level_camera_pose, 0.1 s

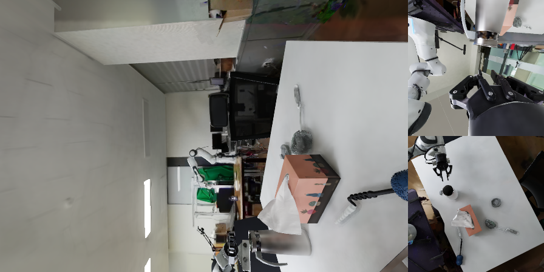R 900 62 229, -89 -1 -46, 45 10 -89, 30. Camera 368, 95 -7 -32, 8 100 0
R725516307411499454545510411030

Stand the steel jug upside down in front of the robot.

R727524315411495455545501411030
